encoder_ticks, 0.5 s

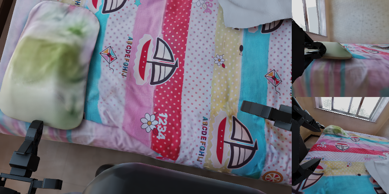R joints 17 -58 -4 -112 -104 58 3, 318 -213 205, 27 75 -60, 9 -64 -76, 94. L joints 47 35 -8 -85 -56 4 51, 197 381 60, 99 -2 -17, -17 0 -99, 0. Camera 149 27 929, 21 3 -98, 15 -99 0
2247,1384,2003,779,861,2710,2078,94,2581,2441,1953,1086,1410,2092,2631,0

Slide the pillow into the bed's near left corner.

2247,1384,2003,779,861,2710,2078,94,2578,2444,1956,1082,1413,2094,2622,0
